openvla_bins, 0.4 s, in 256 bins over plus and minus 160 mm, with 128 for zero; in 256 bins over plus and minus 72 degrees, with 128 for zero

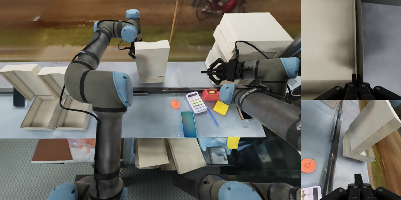R 278 -145 663, -70 -12 70, -1 -98 -18, 0. L -87 -282 936, 2 61 79, -99 10 -5, 2. Camera 737, -1 -49 -87

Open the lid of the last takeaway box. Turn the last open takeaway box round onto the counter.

128 128 128 128 128 128 1 87 195 90 128 107 91 0
